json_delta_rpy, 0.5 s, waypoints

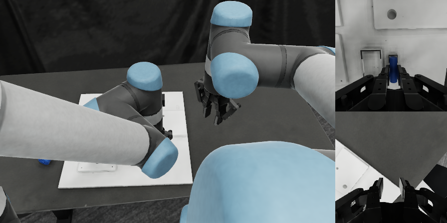R 340 -191 178, 0 0 -100, -83 -56 0, 30. L 341 -18 49, 0 0 -100, -11 -99 0, 13. Camera -130 2 726, 67 -10 -74, -15 -99 0

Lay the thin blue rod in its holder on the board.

{"right": {"position": {"x": -0.5, "y": -0.1, "z": 0.3}, "grip": 0.35}, "left": {"position": {"x": 0.0, "y": -0.1, "z": -7.3}, "rotation": {"roll": 0.2, "pitch": 0.2, "yaw": -0.1}, "grip": 0.00}}
